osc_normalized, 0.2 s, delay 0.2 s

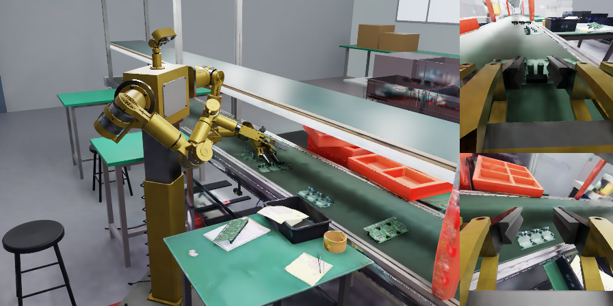R 561 34 221, 90 23 -38, 36 -88 30, 46. L 429 334 28, 62 -73 -28, -76 -65 -1, 34. Camera 940 -1737 853, -32 88 -34, 94 34 0

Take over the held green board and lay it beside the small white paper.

[0.000, 0.000, 0.000, 0.000, 0.000, 0.000, -0.04, 0.004, -0.017, 0.015, -0.003, -0.011, -0.010, 1.00]
